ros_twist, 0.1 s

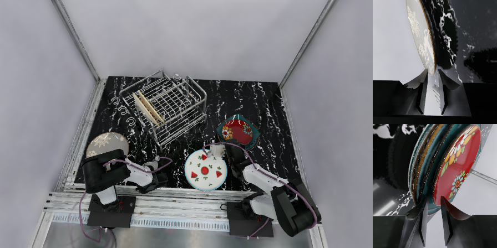R 291 -267 69, 75 -5 -66, 66 -3 75, 17. L 165 285 42, 70 58 -43, -33 -28 -90, 16. Camera -144 -25 994, 51 2 -86, 5 -100 1

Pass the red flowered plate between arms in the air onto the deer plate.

right_twist: {linear: {x: 0.010, y: -0.002, z: -0.008}, angular: {x: 0.01, y: -0.02, z: 0.00}}
right_gripper: {position: 0.017}
left_twist: {linear: {x: -0.010, y: -0.015, z: 0.018}, angular: {x: -0.01, y: -0.03, z: 0.00}}
left_gripper: {position: 0.017}
